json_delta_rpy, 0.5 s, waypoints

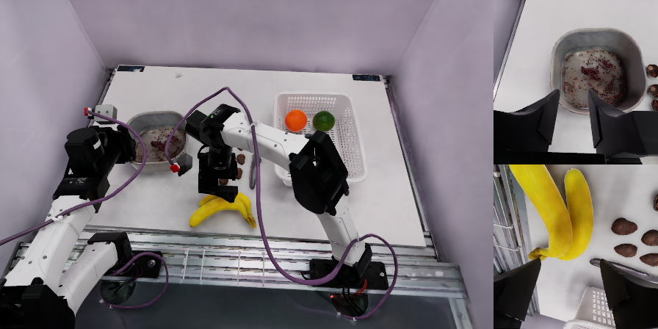R 204 30 88, -21 16 -96, 97 14 -19, 83. L 297 327 164, 93 7 -36, 7 -100 0, 42. Camera -164 -49 821, 52 3 -85, 5 -100 -1

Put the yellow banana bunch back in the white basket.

{"right": {"position": {"x": -11.6, "y": 4.7, "z": -47.6}, "rotation": {"roll": -0.4, "pitch": 0.0, "yaw": -0.5}, "grip": 1.00}, "left": {"position": {"x": -0.1, "y": 0.0, "z": -0.2}, "grip": 0.52}}
